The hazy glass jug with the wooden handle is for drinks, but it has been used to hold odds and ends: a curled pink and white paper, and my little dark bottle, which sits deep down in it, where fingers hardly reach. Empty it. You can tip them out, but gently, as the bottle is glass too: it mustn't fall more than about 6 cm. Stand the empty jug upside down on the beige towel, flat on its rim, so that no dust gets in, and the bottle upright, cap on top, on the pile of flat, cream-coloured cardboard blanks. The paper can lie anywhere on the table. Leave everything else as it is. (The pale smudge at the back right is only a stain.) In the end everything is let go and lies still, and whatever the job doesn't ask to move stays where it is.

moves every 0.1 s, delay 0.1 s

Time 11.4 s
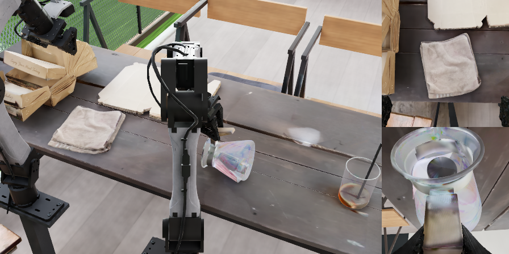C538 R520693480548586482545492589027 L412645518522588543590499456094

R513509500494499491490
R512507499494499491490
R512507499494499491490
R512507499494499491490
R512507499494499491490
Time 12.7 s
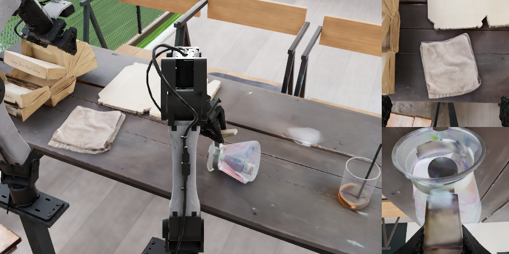C538 R522695480555581480544493590027 L412645518522588543590499456094

hold
hold
hold
R500501500500500500516
R500501500500500500516
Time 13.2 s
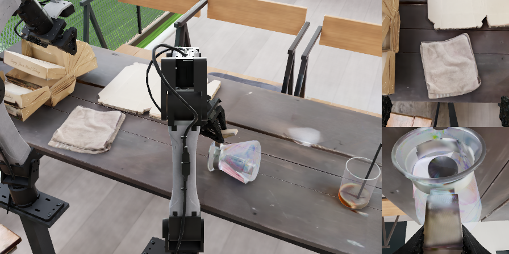C538 R523695480556580479543493590027 L412645518522588543590499456094

R500501500500500500515
R498497501
R498493502503501502500
R498493502503501502500
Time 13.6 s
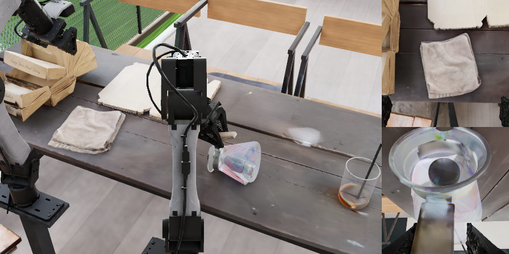C538 R523697479557579477543495590042 L412645518522588543590499456094

R498494502503501502500
R499493502506500508500
R499493501509500515500
R500492501512499521500
R499493499513497524500
R496497500512495525500
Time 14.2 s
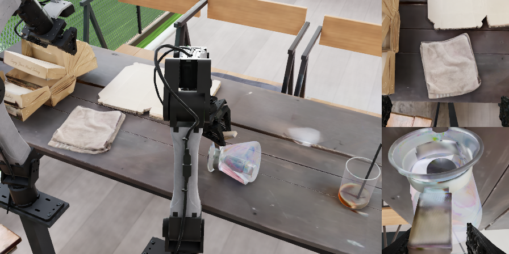C538 R525694478545588484547493588042 L412645518522588543590499456094

R493501502511494526500
R492502504512494527500
R492501505513494527500
R491499505514493527500
